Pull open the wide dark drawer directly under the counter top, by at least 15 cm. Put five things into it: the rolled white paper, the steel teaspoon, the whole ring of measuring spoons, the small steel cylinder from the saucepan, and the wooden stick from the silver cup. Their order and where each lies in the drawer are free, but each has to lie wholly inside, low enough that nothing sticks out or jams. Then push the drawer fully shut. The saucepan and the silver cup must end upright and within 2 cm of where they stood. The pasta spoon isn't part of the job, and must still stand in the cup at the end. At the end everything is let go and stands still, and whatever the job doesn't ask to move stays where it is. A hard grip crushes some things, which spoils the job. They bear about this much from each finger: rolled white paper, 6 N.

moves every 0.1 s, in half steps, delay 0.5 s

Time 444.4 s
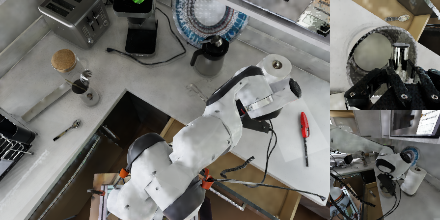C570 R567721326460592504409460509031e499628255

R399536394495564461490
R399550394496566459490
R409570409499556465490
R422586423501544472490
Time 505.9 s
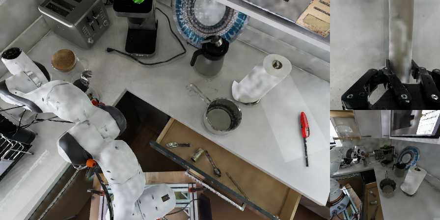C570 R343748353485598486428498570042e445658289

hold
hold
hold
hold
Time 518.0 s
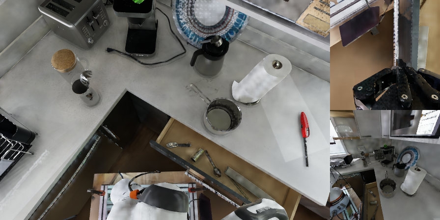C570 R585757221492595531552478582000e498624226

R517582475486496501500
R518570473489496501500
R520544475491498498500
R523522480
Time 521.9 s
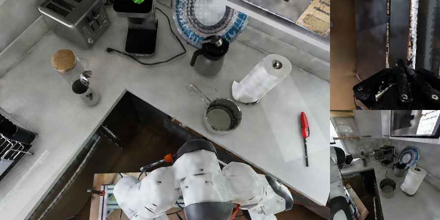C570 R609779260513581557543443570000e525640255

R516486533507498501500
R515486529507500501500
R511486523507500501500
R508486521507500501500
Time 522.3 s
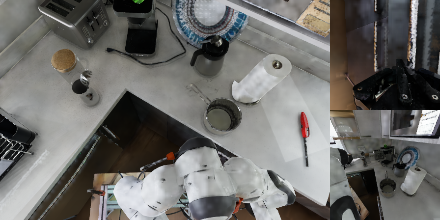C570 R612779265514579560541441569000e526642257

R508486521506500502500
R508486521506500502500
R508486518
R507486517
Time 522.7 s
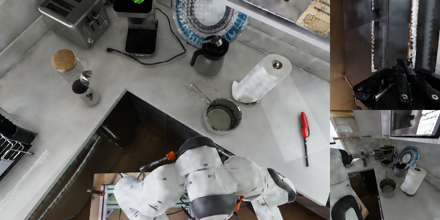C570 R613779267514579560541440569000e527642257

R505486512
R504486511
R504486511
R504486511
R504486511
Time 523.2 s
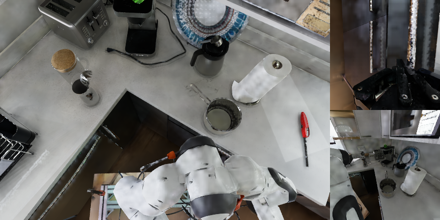C570 R613779268513578561541440568000e527643257

R504486511
R504486511
R504486511
R504486511
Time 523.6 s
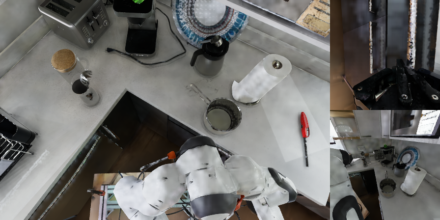C570 R613779268513578561542440568000e527642257

R504486511
R494480495
R483474477500498500500
R472456462496498502500
R463440448495498503500
R451414441490500505540
R437402436489500506540
R427408441488500508540
R426418445488500508540
R432444453486502507540
R438466461488502505540
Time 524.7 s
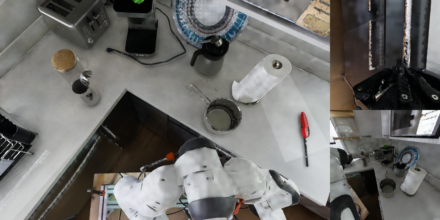C570 R614772264513578561542440568003e523639254

R447492469489500504540
R455510476490500502537
R462522477490500502527
R465528477489500504518
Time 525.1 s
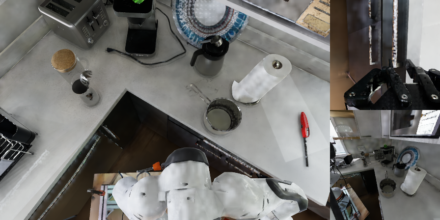C570 R610756258510580559543443570041e513631245

R467528477487498502508
R469528475487498502500
R475522480492500501500
R482512487
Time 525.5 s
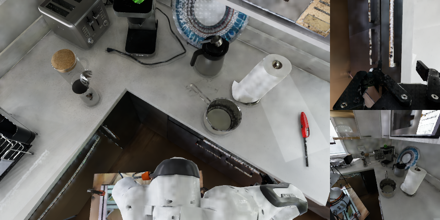C570 R608751258510580559544443569079e508627240

R493502493
R498496496
R503496500
hold
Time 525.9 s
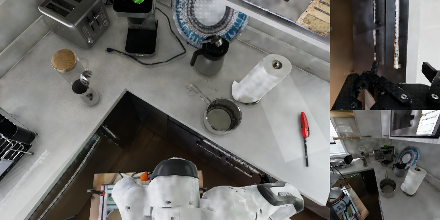C570 R604755255509583555544447572088e507627239

hold
hold
hold
hold
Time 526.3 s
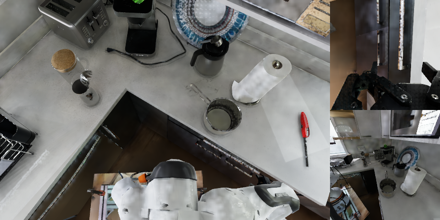C570 R603754255510583555544447572088e506627238

hold
hold
hold
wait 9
R504498501
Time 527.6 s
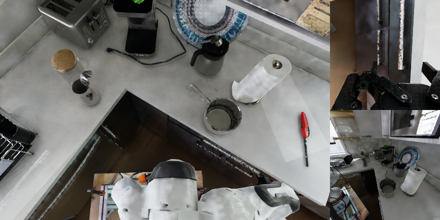C570 R603755254509583555544447572088e506627238

done
